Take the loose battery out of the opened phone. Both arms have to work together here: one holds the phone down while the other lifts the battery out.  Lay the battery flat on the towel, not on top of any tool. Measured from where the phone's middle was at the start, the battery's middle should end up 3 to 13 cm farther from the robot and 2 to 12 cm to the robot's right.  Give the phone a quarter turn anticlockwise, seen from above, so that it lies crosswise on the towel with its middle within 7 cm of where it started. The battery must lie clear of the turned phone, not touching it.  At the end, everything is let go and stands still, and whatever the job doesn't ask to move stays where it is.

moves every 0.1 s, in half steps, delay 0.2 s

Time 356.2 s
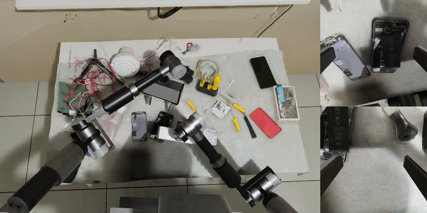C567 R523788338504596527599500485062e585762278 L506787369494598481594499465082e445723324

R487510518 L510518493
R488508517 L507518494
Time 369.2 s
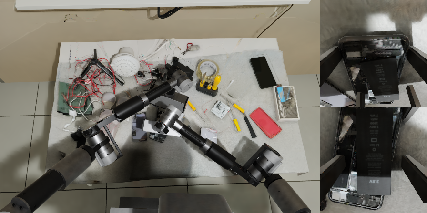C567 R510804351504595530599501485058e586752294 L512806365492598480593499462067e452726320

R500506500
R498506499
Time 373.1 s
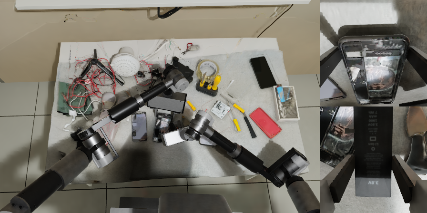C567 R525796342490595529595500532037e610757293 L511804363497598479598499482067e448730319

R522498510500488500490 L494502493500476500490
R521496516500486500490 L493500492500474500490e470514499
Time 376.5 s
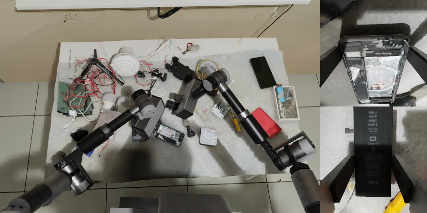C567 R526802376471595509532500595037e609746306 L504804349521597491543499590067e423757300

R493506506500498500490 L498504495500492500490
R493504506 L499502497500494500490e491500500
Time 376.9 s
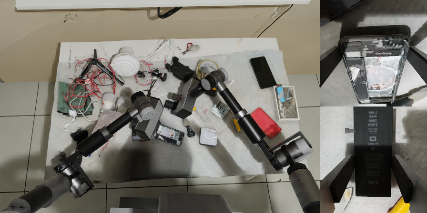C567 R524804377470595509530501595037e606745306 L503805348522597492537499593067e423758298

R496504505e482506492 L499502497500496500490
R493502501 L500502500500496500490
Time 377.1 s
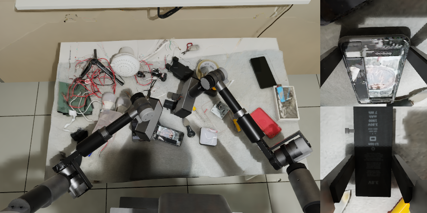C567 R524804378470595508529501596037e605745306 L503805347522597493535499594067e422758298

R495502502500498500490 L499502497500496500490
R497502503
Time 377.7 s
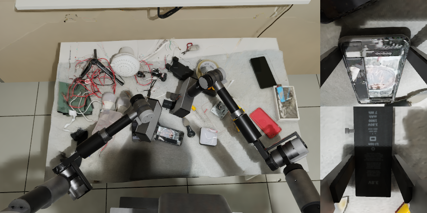C567 R522806378470595508528501596037e602745305 L503805347522597494531499595067e422759297

R499504502e489508491 L498504499500496500490
R496502498 L498504499
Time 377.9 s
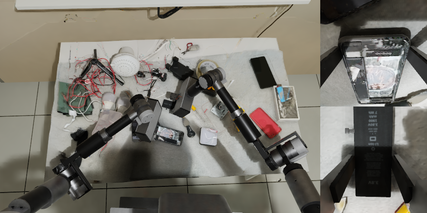C567 R522806379470595508527501596037e602745305 L503805347522597494531499595067e422759297

R498502499 L501504498
R500504500 L501504498
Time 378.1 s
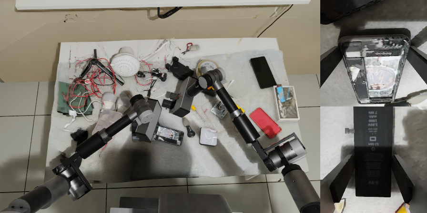C567 R522806379470595508527501596037e601745305 L503806347522597494530499595067e422760296

R500504500 L500504500
R500504500 L500504500500496500490
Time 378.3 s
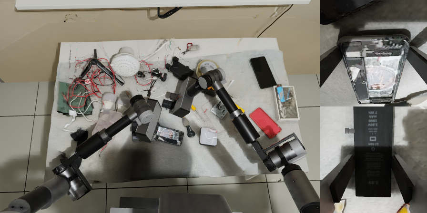C567 R522806379470595507527501596037e601745305 L503806347522597494530499595067e422760296

R500504500 L498504499
Le494498504
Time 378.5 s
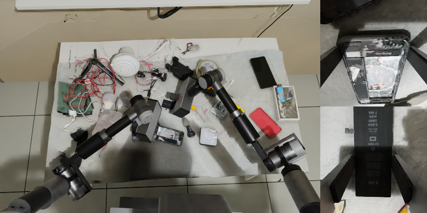C567 R522807379470595507527501596037e601746304 L503806347522597494529499596067e422760296

Le495496506
hold
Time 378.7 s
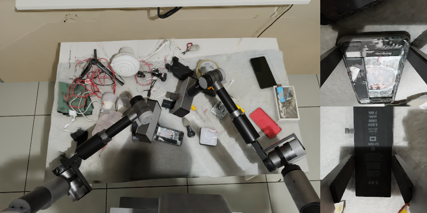C567 R522807379470595507527501596037e600746304 L503806346522597495528499596067e422760296

hold
hold
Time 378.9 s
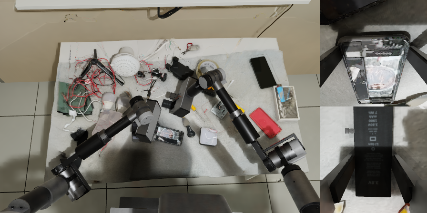C567 R522807379470595507527501596037e600746304 L503806346522597495528499596067e421760296

R500498500500500500514 L500500500500500500517
R500494500502500501511 L500498500500500500517
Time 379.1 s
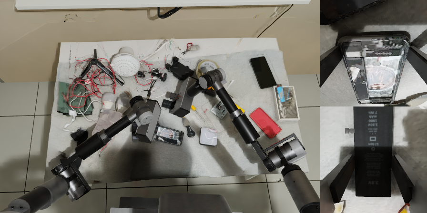C567 R522807379470595507527501596037e600746304 L503806346522597495528499596067e421760296

R500494500502500501505 L499494502500500500508
R499494497 L502492501
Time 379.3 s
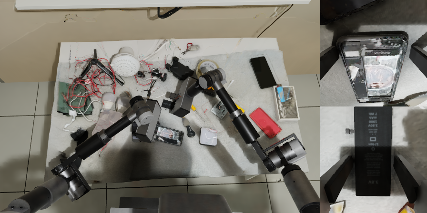C567 R522807379469595508527501596046e600746304 L503806347522597495528498596080e421760296

R501470498 L500470500
R503446499 L498446499
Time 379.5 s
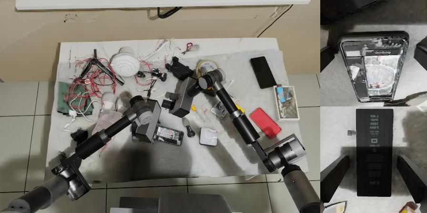C567 R521806379469595508527501596049e601746304 L503806347522597495528499596084e421760296

R525426489 L477426503
R547414478e530508496 L454414504
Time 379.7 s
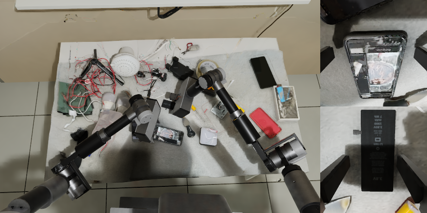C567 R522803378470595508527501596049e602746305 L502802346522597494528499596084e421759297

R546430481e523510493 L456428504
R536450483 L463448505
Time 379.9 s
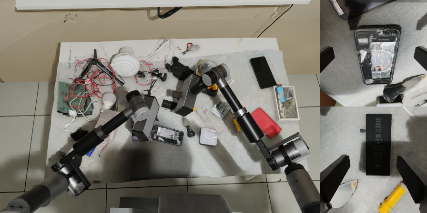C567 R524797376470595508526501596049e603745305 L500796346522597494528499596084e421758299

R521474492 L479474502
R504494500 L497494503e508502497
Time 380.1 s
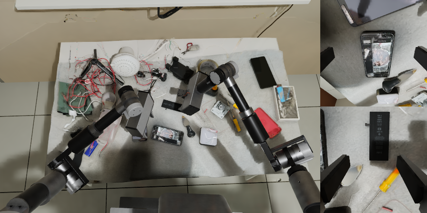C567 R528788374469595508526500597048e606746305 L495787347522597495528499596084e418756301

Le511504496
hold
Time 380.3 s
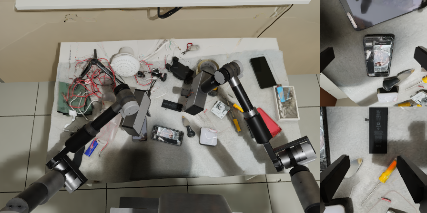C567 R532785374470595508527500596048e608746305 L492784347522597495528499596084e417756301

hold
hold
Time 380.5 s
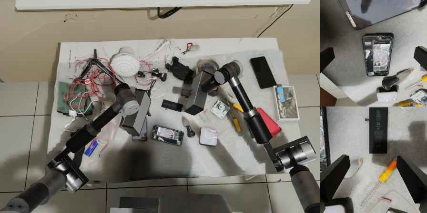C567 R532785374470595508527500596048e608746305 L492784347522597495528499596084e418756301

hold
hold
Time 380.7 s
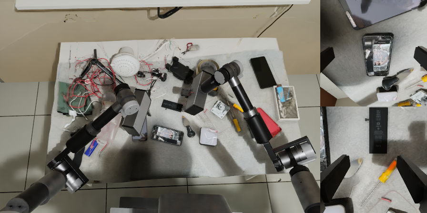C567 R532785374470595508527500596048e608746305 L492784347522597495528499596084e418756301

hold
hold
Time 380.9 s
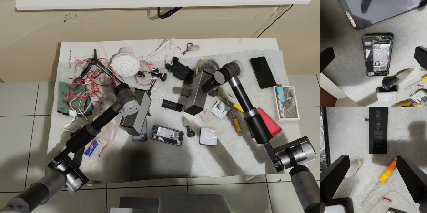C567 R532785374470595508527500596048e608746305 L492784347522597495528499596084e418756301

hold
hold
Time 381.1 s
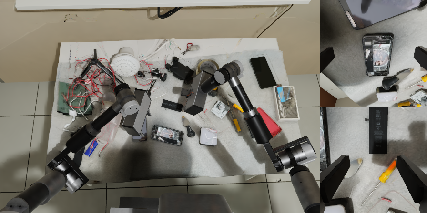C567 R532785374470595508527500596048e608746305 L492784347522597495528499596084e418756301

hold
hold
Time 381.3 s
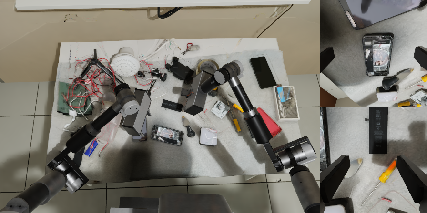C567 R532785374470595508527500596048e608746305 L492784347522597495528499596084e418756301

hold
hold
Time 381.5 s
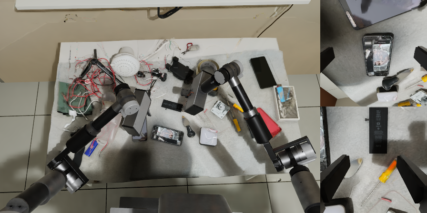C567 R532785374470595508527500596048e608746305 L492784347522597495528499596084e418756301

done
